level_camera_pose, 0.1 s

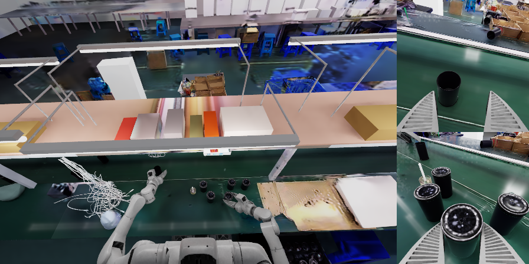R 186 1232 423, -52 63 57, 74 1 67, 69. L -358 1190 613, -4 64 77, 97 -14 17, 98. Camera 1320, -2 75 66, 100 3 0
R547808356448563557574501567069 L411797403496564577597486517098

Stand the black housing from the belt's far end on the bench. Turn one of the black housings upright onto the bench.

R547810356448564557574500568029 L407798404491563577598492518099
